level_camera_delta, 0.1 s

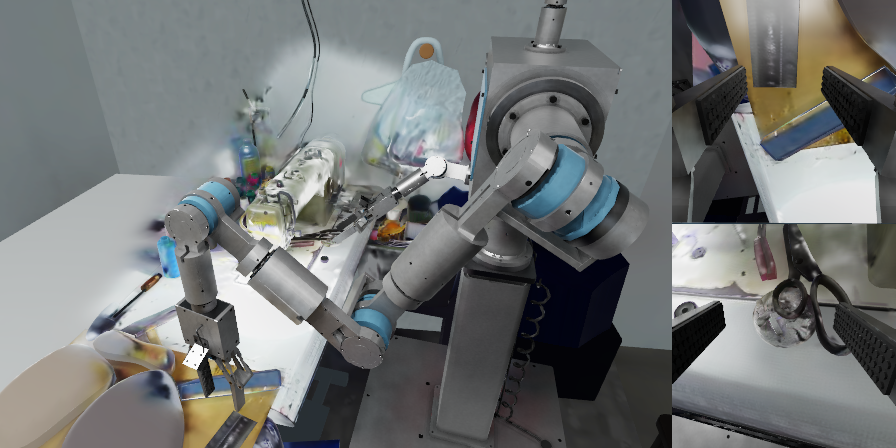R -2 726 1139, -79 62 -4, 8 15 99, 83. L -201 663 510, 0 100 1, -90 0 44, 58. Camera 754, 0 52 86, 100 1 0

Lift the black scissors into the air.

R499489501500500497501 L502503495499499499499
